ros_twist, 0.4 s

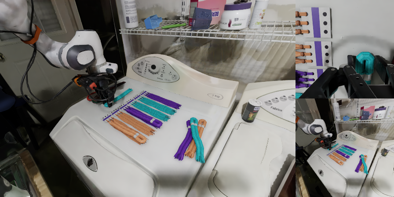R 488 91 16, -2 -3 -100, -2 100 -3, 42. Camera 194 -488 446, 59 58 -57, 66 -75 -8

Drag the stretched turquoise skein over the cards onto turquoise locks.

twist: {linear: {x: 0.001, y: -0.001, z: 0.000}, angular: {x: 0.01, y: 0.00, z: 0.00}}
gripper: {position: 0.002}
